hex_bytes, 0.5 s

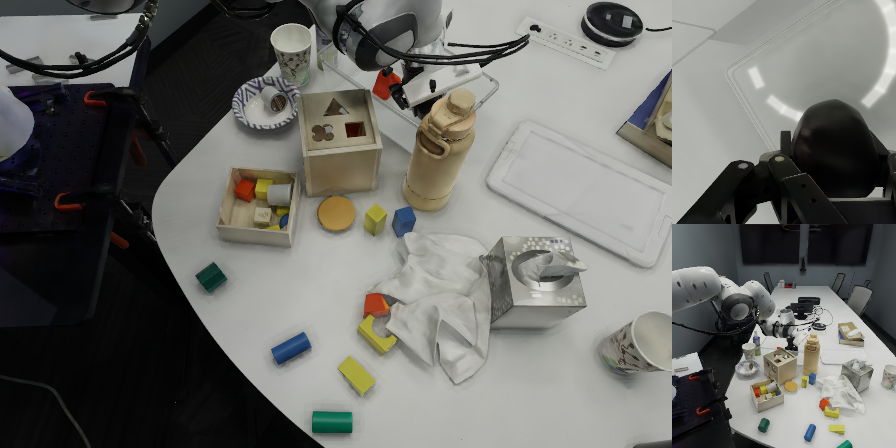R 195 712 650, 26 96 8, -92 28 -27, 52. Camera 745, 0 89 45, 100 0 0

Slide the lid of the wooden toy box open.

7FD8018068088077FD2FD
